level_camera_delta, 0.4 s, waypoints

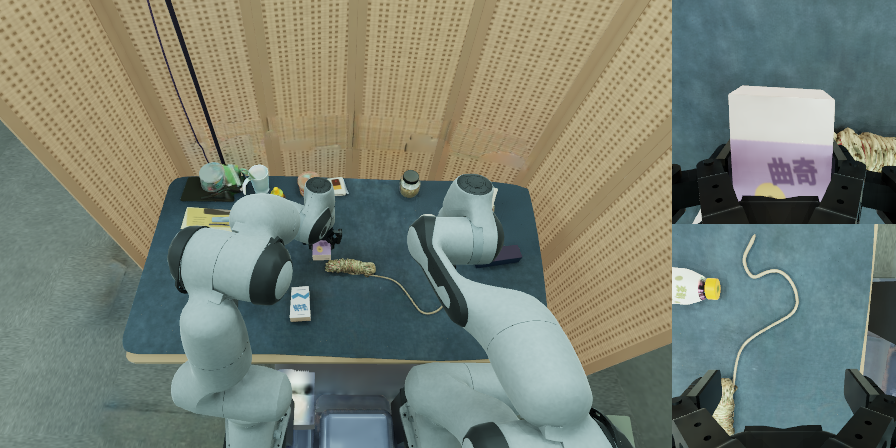R 280 916 478, 0 100 -1, 1 -1 -100, 85. L -43 1126 645, 0 100 -1, 100 0 3, 56. Camera 1229, 0 84 55, 100 0 0

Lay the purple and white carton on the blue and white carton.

L445508361500500500460
